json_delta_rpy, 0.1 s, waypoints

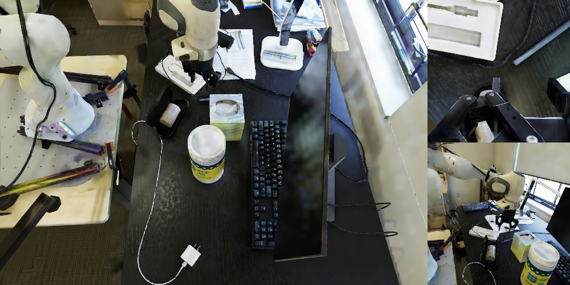R 440 91 110, -6 7 -100, 83 -56 -9, 58. Camera 442 -538 880, 3 45 -89, 100 -7 0

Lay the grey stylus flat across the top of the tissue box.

{"arm": {"position": {"x": 39.2, "y": 26.0, "z": -9.7}, "rotation": {"roll": -1.5, "pitch": 0.2, "yaw": -1.1}, "grip": 0.65}}
